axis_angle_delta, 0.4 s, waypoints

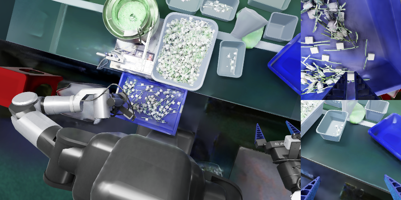R 243 -418 212, 74 30 -60, 40 -92 2, 103. L 132 242 7, -4 -7 -100, -92 40 1, 13. Camera 240 -38 1000, -5 14 -99, 27 -95 -15

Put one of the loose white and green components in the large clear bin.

left position: 1.1 -1.5 5.1; rotation: -0.75 0.46 0.47 12.5; gripper: 0.0
